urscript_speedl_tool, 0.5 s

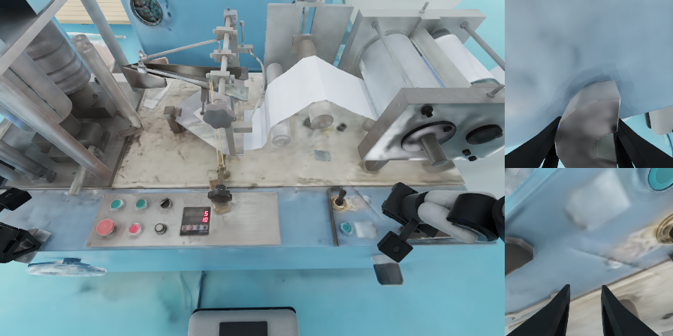R 332 492 167, 10 96 28, -81 -9 58, 26. L -533 538 101, 5 99 10, 96 -2 -27, 42. Camera 561, 0 87 50, 100 0 0

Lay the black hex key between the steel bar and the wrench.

speedl(in_tool([0.102, 0.146, -0.002, -0.09, 0.09, -0.94]), a=5) # right
rq_move(168) # right
speedl(in_tool([0.005, 0.005, -0.023, 0.00, 0.01, 0.01]), a=5) # left
rq_move(255) # left
